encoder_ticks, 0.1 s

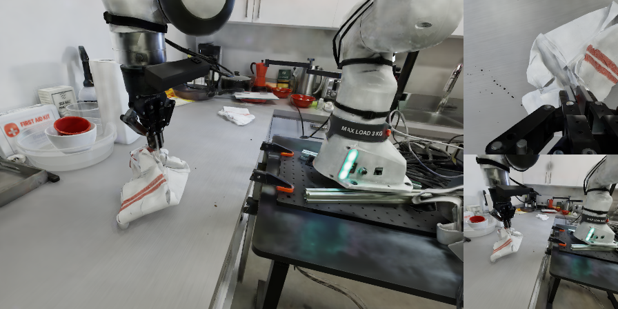R joints 15 8 7 -142 -12 147 47, 429 164 160, -3 -9 -100, 26 96 -10, 9. Camera 179 567 373, 17 -87 -45, -97 -23 7
2219,2145,2122,427,1912,3721,2587,9

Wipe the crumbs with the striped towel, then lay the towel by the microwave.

2207,2204,2094,420,1867,3788,2587,0
